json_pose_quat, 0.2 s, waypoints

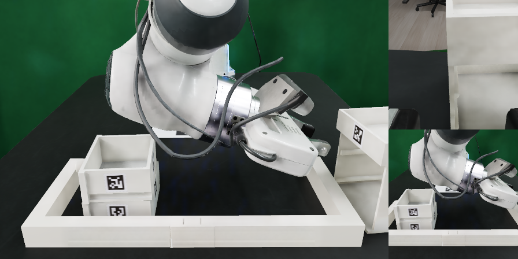R 554 134 83, -5 94 -33, 100 5 -1, 39. Camera 1018 -33 296, -92 1 -39, 2 100 -2
{"arm": {"position": [0.554, 0.134, 0.083], "rotation": [0.422, -0.564, -0.587, -0.398], "gripper": 0.039}}

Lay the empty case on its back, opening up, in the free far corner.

{"arm": {"position": [0.549, 0.153, 0.070], "rotation": [0.424, -0.554, -0.601, -0.390], "gripper": 0.040}}
